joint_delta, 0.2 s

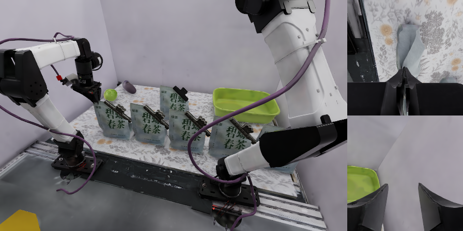R joints 27 60 105 -37 49 -40, 232 -340 566, 93 -37 10, -35 -74 57, 48. L joints -1 78 75 -88 -10 -90, 208 297 185, 0 18 -98, 100 -1 0, 0. Camera -365 -186 576, 80 17 -57, 20 -98 -1

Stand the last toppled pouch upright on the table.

R500500500500500500499 L500504499501500501513
